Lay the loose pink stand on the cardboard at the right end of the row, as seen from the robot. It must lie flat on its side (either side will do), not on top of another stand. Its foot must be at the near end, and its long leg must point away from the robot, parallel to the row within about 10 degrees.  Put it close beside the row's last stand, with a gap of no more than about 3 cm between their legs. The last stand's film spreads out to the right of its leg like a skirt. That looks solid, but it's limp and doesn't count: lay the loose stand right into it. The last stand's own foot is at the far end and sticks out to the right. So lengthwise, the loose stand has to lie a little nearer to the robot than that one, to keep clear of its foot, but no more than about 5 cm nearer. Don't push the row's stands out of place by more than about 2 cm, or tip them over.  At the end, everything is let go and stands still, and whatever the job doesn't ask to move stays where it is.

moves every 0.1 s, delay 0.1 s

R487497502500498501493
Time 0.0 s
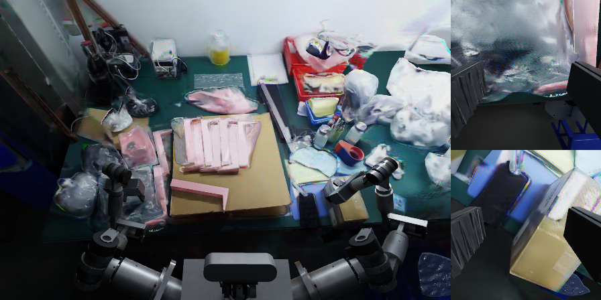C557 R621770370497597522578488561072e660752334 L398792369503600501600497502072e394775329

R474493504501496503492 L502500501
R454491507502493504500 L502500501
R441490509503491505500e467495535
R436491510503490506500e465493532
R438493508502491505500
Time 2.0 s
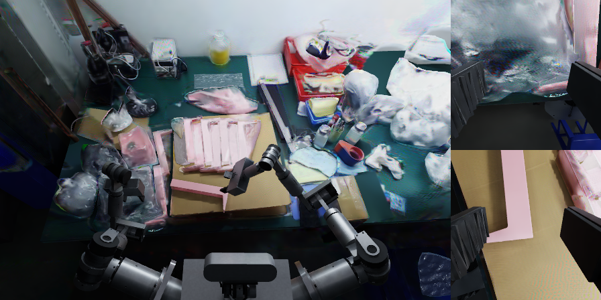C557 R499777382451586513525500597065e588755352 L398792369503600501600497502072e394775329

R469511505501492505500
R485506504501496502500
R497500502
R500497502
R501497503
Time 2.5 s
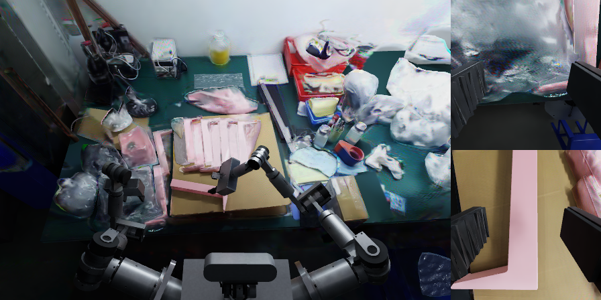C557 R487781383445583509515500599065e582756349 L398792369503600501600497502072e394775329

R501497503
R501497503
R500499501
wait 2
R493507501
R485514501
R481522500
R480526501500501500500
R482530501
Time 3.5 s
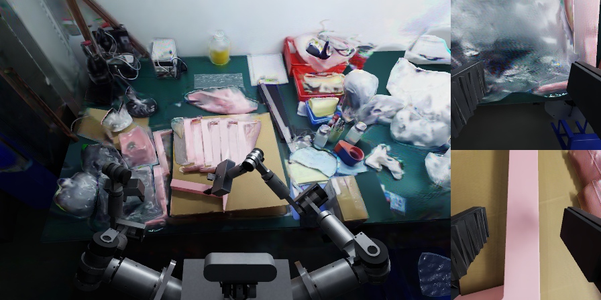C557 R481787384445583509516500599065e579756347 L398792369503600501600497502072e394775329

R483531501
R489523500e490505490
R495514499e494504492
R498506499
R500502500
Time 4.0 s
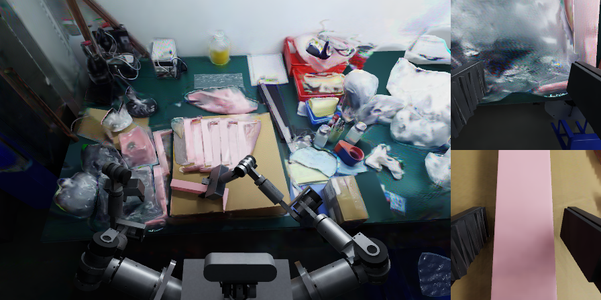C557 R475798384445583509517500599065e575758343 L398792369503600501600497502072e394775329

hold
hold
R500500500500500500460
R500500500500500500460
R499500500500500500460
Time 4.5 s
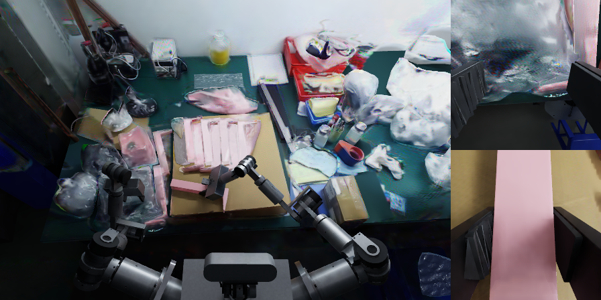C557 R475799384445583509517500599039e575758343 L398792369503600501600497502072e394775329

R500500500500500500463
R500500500500500500463
R500500500500500500463
R500491500
R500481500
R507466506500504500490
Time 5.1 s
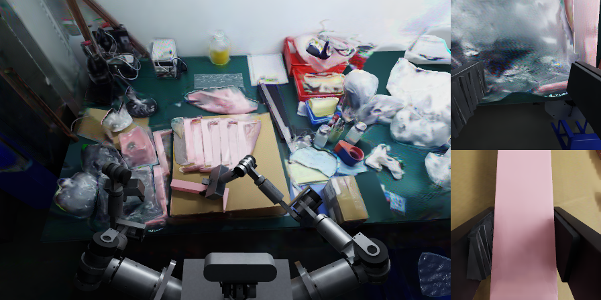C557 R475797384446584509517500599038e575757344 L398792369503600501600497502072e394775329

R514454513500509500490
R527465525500517501490
R537479532500524501490
R545493536500526499490
R544498536500526500490
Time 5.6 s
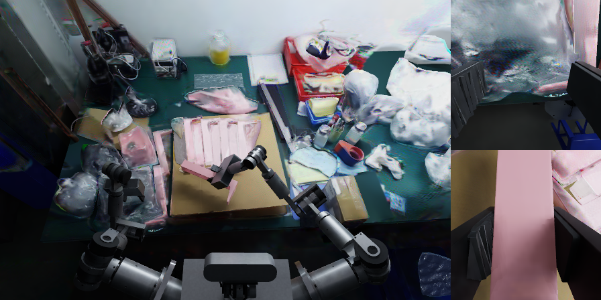C557 R488782395451584524545501589038e578755347 L398792369503600501600497502072e394775329

R545500537500526500490
R545500536500526499490
R545500536500527500490
R544500535500526500490
R545501535500526499490e501499501
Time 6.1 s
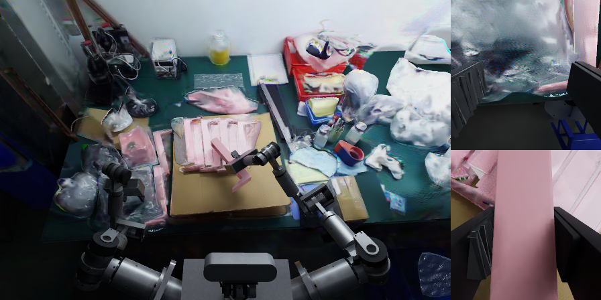C557 R512782415469584544583501556038e585757349 L398792369503600501600497502072e394775329

R545501535500526499490e498497502
R544506534499526500490
R543510534500526500490
R533511526500519500490
R521510517500512500490
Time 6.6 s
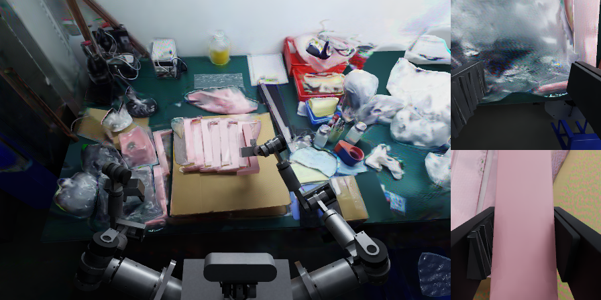C557 R535785434494585553599500512038e586755351 L398792369503600501600497502072e394775329

R510506508500506500490
R503501502
hold
Re496501498
R499506500
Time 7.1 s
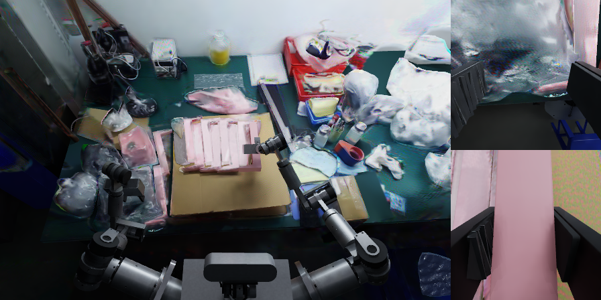C557 R540787437498585553600500504038e586755352 L398792369503600501600497502072e394775329

R499512500
R499516501
R500519502
R500517502
R500514502
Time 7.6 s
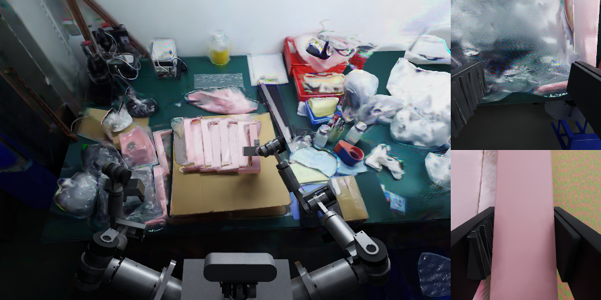C557 R539794438498584554600500504038e586757350 L398792369503600501600497502072e394775329

R499510502
R500507501
R500503500
R500502500
hold
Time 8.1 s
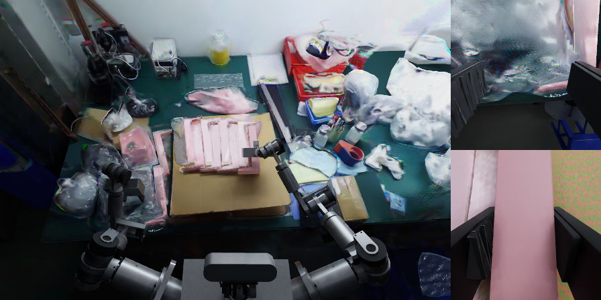C557 R539797439498584554600500504038e586758349 L398792369503600501600497502072e394775329

hold
hold
hold
R500500500500501500514
R500500500500501500511
R500500500500500500506
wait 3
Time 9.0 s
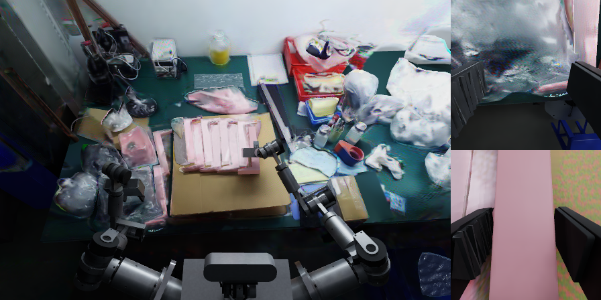C557 R539798439498584554600500504050e586757349 L398792369503600501600497502072e394775329

hold
R500492499
R500484498
R500471492
R500461486
R499457479
R500457471
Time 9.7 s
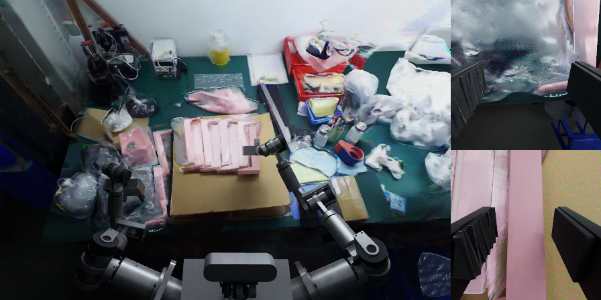C557 R539785433498585553600500504049e585755350 L398792369503600501600497502072e394775329

R500468474
R499479481
R500491490e494501496
R500497498e495501496
hold
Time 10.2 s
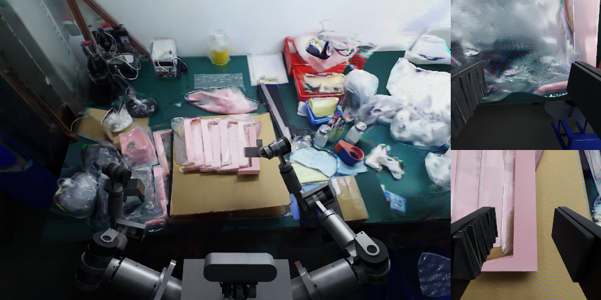C557 R539772424498584554600500504049e584754350 L398792369503600501600497502072e394775329

hold
hold
hold
hold
hold
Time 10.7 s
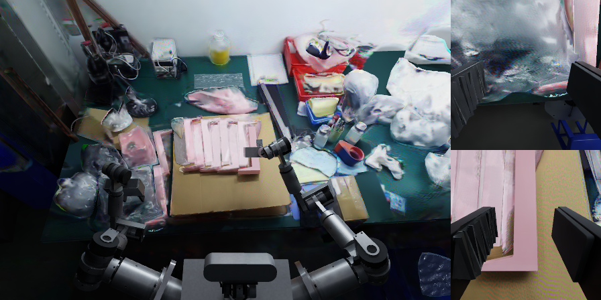C557 R539772424498584554600500504049e583755350 L398792369503600501600497502072e394775329

hold
hold
hold
hold
hold
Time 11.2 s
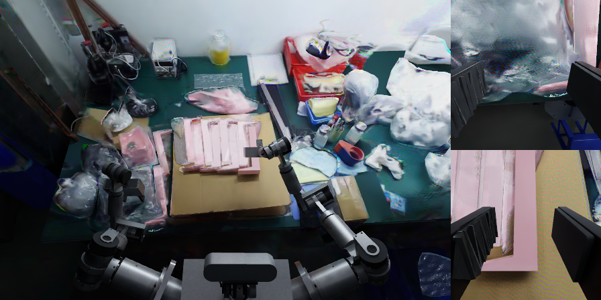C557 R539772424498584554600500504049e583755350 L398792369503600501600497502072e394775329

hold
hold
hold
hold
hold
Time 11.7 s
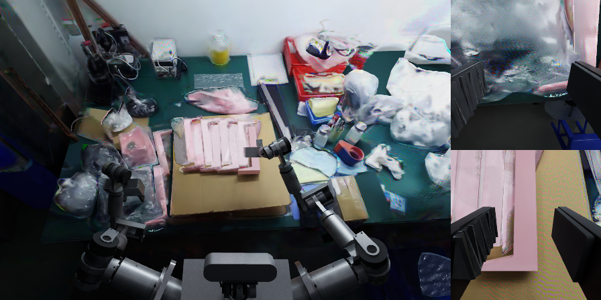C557 R539772424498584554600500504049e583755350 L398792369503600501600497502072e394775329

done
